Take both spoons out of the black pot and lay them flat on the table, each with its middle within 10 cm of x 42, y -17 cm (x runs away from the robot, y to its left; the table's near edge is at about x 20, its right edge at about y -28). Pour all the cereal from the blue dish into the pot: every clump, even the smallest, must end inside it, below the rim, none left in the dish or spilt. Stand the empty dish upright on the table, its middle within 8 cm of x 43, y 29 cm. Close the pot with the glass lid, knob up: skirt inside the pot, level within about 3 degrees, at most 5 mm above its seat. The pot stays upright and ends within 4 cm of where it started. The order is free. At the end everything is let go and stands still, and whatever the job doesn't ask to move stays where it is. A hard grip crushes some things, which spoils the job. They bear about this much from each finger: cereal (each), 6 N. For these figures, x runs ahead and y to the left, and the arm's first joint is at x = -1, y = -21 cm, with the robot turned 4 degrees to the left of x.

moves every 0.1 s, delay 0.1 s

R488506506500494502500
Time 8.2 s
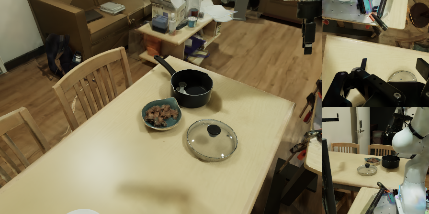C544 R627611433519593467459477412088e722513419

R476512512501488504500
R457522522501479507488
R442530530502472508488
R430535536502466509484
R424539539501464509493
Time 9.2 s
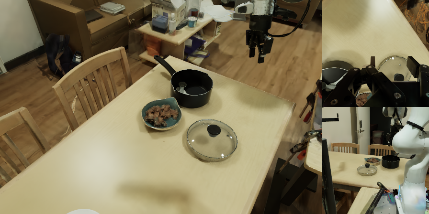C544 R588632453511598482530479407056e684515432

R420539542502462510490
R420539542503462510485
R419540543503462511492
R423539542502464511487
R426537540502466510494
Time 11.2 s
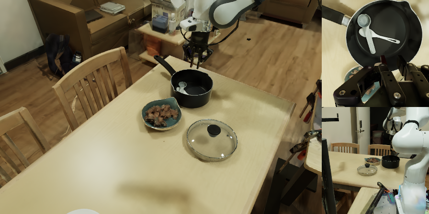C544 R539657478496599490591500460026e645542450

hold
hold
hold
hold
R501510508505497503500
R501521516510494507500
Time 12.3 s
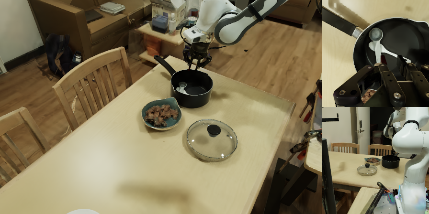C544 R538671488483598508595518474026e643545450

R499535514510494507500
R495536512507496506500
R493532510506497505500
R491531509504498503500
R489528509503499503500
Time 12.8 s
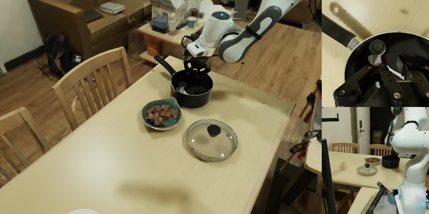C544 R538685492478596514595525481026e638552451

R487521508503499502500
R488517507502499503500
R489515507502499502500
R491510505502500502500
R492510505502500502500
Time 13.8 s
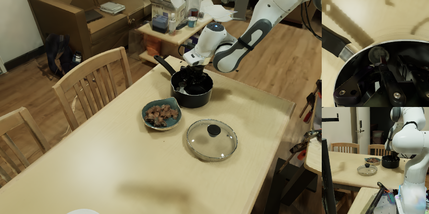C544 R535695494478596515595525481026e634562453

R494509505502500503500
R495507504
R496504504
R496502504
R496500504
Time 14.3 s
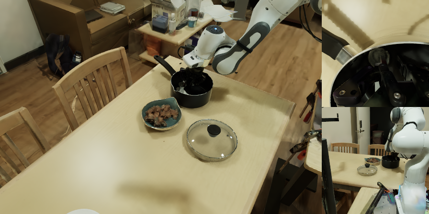C544 R535698494477596515595525481026e633564453

R496499503
R497499503
R498500502
hold
hold
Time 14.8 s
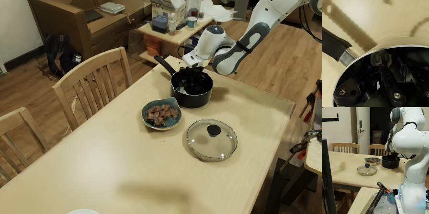C544 R534697495475596516595527482026e633564453

hold
hold
hold
R501499500500501500474
R501499500500501500474
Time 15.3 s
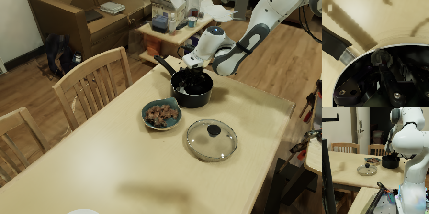C544 R534697495475595516595527483023e633565453

R501499500500501500478
R501499499499501500487
R501499499499501500495
R501499499499501500495
R501499499499500500495
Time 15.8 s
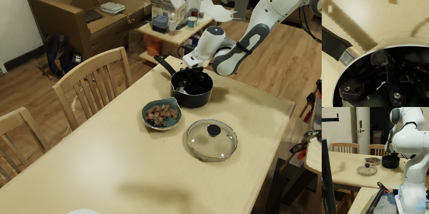C544 R534697495475595517594528482005e633565453

hold
hold
hold
hold
hold
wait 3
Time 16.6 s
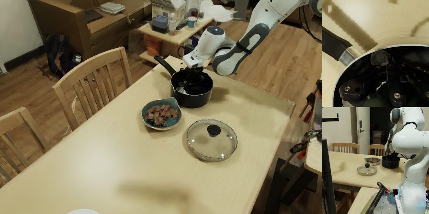C544 R534697495475596516594528482005e633564453

hold
R507486495
R513472491
R514450491
R514431493
R512428495
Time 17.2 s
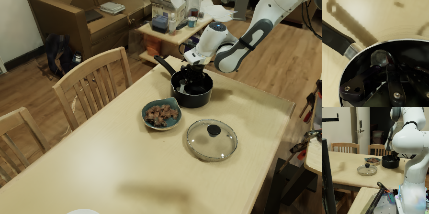C544 R534688494474595516594529482005e636557452

R511431496
R521449495500507497495
R530466494500513497495
R546485491500525497495
R558497489500535498495
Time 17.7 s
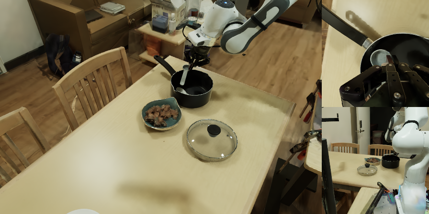C544 R539669493476595518592528472005e644543447

R564501487501541498495
R566500486501543499495
R565497487502544500495
R564495489502544501495
R564495490502544501495
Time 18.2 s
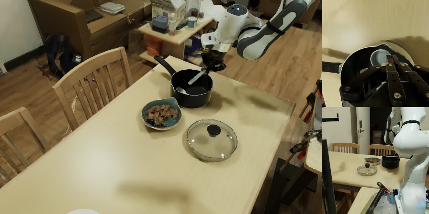C544 R562672488491596526566525429005e648535434

R564494490502544501495
R563494489502544500495
R561493489502544500495
R560493488502545501495
R559493489502545501495
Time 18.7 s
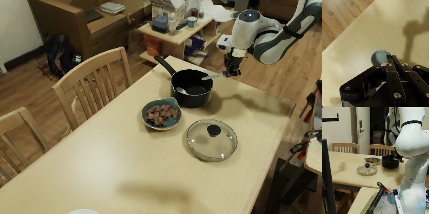C544 R587674484508596528519526405005e653530426

R559496488501545502495
R559500487501545502495
R556513487501541502495
R553524487501537502495
R538536491501525502495
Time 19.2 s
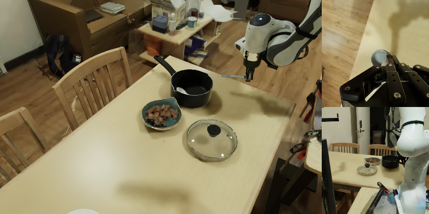C544 R611679479522595520469527409005e656527424

R523544496502515503495
R509543502503508503495
R502539507504505502495
R496529509504503502495
R491521510503502502495
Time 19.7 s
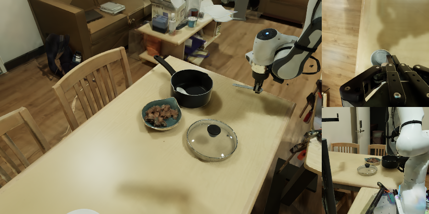C544 R621693475524595517458526413005e650532424

R487515509502502502495
R484512510502502502495
R483508510502502503495
R483506511503501503495
R484504510503501502495
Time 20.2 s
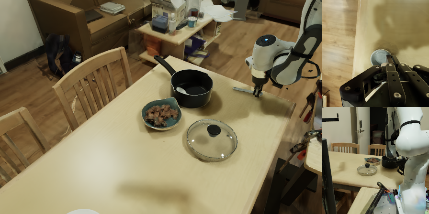C544 R622697475524595517458526413005e646535424

R485503510502501502495
R485502510502501502521
R485502509502501502521
R487502508502501502520
R492502506502501501511
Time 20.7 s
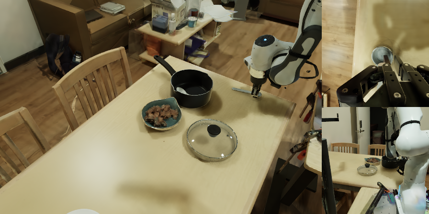C544 R619697477523596518457527414024e645536424

R496502504
R500501502
hold
hold
R501498499
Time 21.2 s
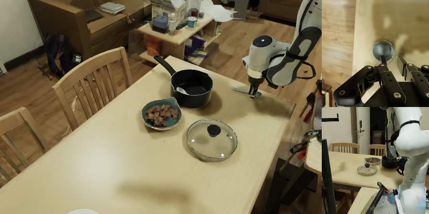C544 R618698478523595519456528414026e644538424

R501498499
R501498499
R501498499
R501498499
R501498499
R501498499
R501498499
R501498499
R501499499
R502499499
R502499499
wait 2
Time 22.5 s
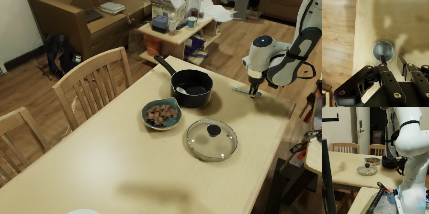C544 R618698478523595520457528414026e645537424

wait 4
R498485496
R496472493
R493450496
R491433499
R482424504497501500500
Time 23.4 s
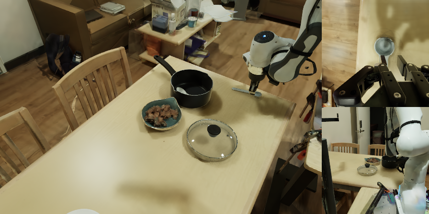C544 R615685479522595522457529415026e653530423

R473421506496502502500
R454434506496504505500
R437447506496505507500
R423464504497505507500
R416478504497506507500
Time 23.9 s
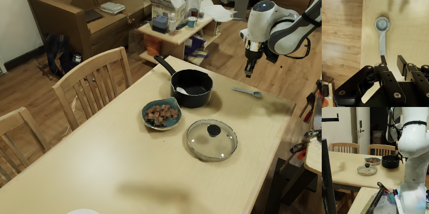C544 R599664480514598515451521415026e664522425

R411489503497506507500
R409496505497505507500
R408501507498504506500
R408504507497504506500
R411506507497503505505
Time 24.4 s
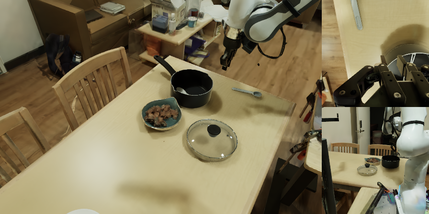C544 R565656478499599510439508421026e655528425

R414507506497503505505
R425508505497502504505
R434510503497502503500
R448512502497502502500
R459514501498502501500
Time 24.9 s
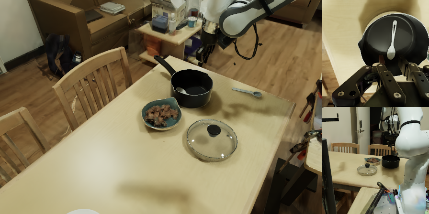C544 R544653480492599508436501423031e646536426

R472515500
R482516499
R489516499498500498500
R492515498498500498500
R493515498498500497500
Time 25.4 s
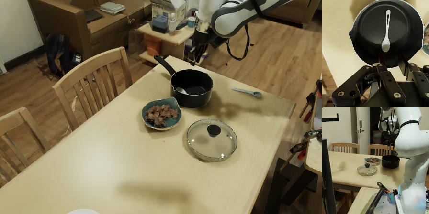C544 R539654480490599508435500424031e642540427

R493513499
R494509500
R495504500
R497500500
R499497499
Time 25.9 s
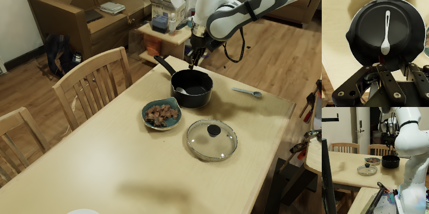C544 R537658480493599507435501424031e639543428

R501496499
R502497499
R503498500
R503498500
R503498500
R503498499
R503498499
R503498499
R503498499
R503499499
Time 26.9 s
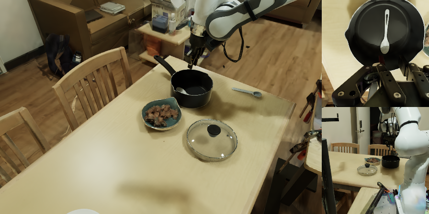C544 R536657480492599507435500424031e639543428

R503499499
R503500499
R503500499
R502501499
hold
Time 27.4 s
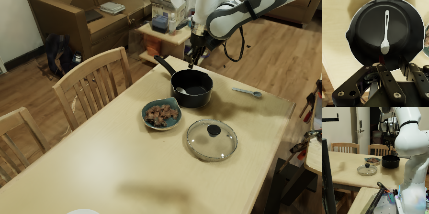C544 R537657480493600506435500424031e640543428

hold
hold
hold
hold
hold
hold
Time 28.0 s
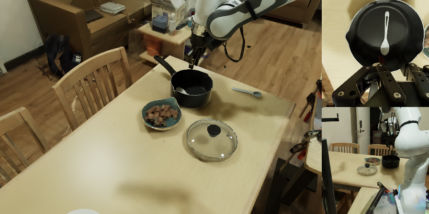C544 R537657479493600506435500424031e639543428

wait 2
R498514500499500499500
R497527498497500497500
R496541497496500496500
R494552498495501495500
R490555500495501495500
R487556502496501496500
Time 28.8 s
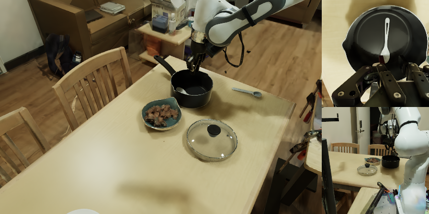C544 R539670477498600503435501424031e636549430

R486556503496501497500
R486551503497501498500
R486549503
R486545504
R486540504
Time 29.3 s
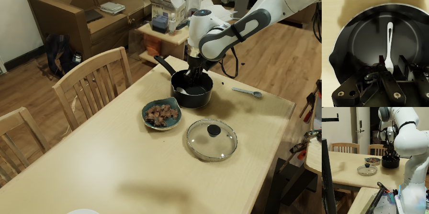C544 R539684476501600501435502424031e631558431

R487536504
R488531504
R488525504
R488522504
R489521504
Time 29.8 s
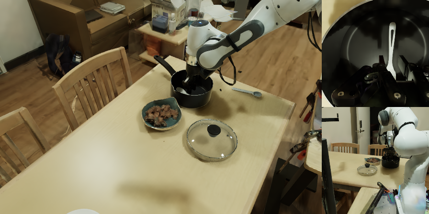C544 R538693477501600501435502424031e628564432

R489520504
R490521503
R490521503
R490518503
R491517503
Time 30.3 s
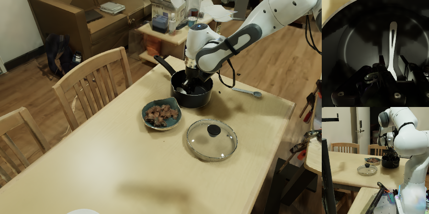C544 R538696476501600501435502424031e628566433

R491516504
R491514503
R491513503
R491512503
R491511503
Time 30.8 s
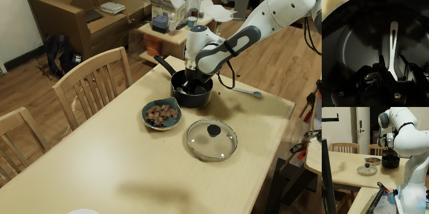C544 R538697477501600502435502424031e627568433

R491511503
R492510503
R494507503
R495503501
R497499500
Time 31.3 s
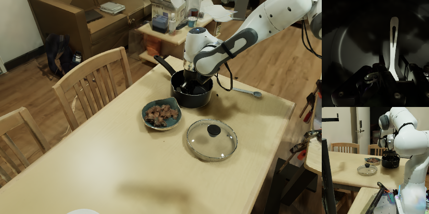C544 R536700478500600500434500425031e626570434

hold
R502499498
R503499498
R503499498
R503499498
R503499498
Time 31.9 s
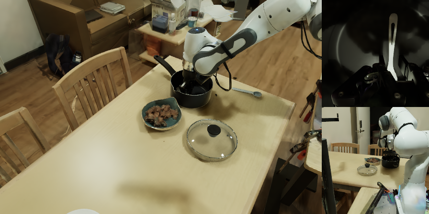C544 R535700478499600500434500425031e626571435

R503499499
R503499499500500499469
R503499499500500500469
R503499500500500500472
R503500501500500500481
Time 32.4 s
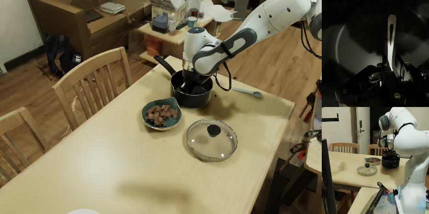C544 R535700477500600500434500424010e626571435

R503500501500500500490
R503500501500500500491
R503500501500500500491
R503500501500500500491
R503500501
R503500501
R503500501
R502500501
hold
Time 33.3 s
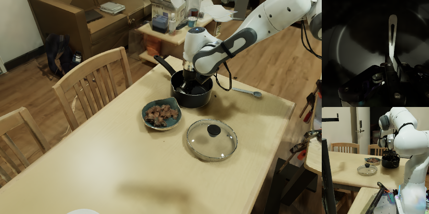C544 R536700477500600499435500424009e626571435

hold
hold
hold
R501485499
R503470499
R501447499
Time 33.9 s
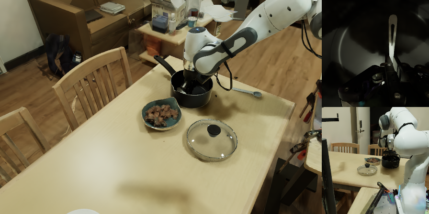C544 R537698478500600499434499425009e628567434

R498427499
R499421498
R502424497
R512439496501499498491
R521453496502498498491
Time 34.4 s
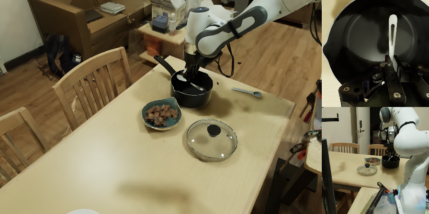C544 R535676478498600498435497424009e632555434

R544473494502494497491
R564486493502491497491
R580494492503488499491
R590496492503487500491
R594495490502486501491
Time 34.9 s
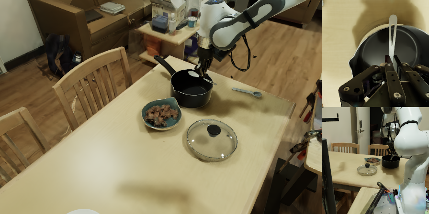C544 R555673476501600498443499418009e642541432

R595493489502486501491
R589498489501487501491
R583503490501488502491
R566518492501490502491
R551531495501493503491
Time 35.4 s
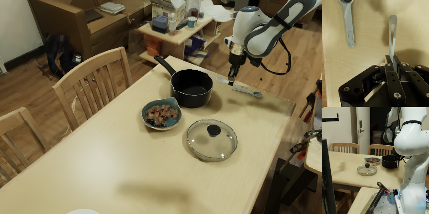C544 R590679472503600499457500410009e653530432

R530539499501496503491
R514544503501498503491
R501540507502500503491
R494536509502501503491
R489527510502501502491
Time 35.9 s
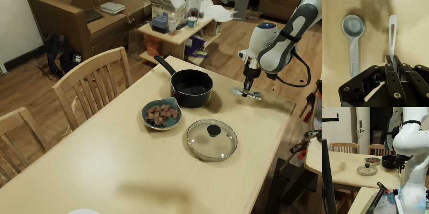C544 R604694469502600499461500408009e651532436

R485519510
R481514511501501503491
R478512511501501503491
R478509511501502503491
R479506511501502503491
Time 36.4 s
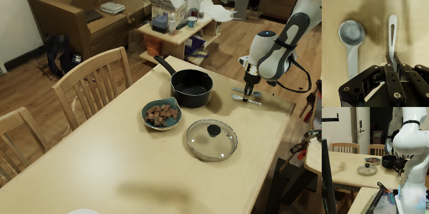C544 R605699469503600499461500408009e647536438

R479504511501502503491
R479502510500501503491
R479502510500501503535
R480502511501502503535
R483502510501501502534
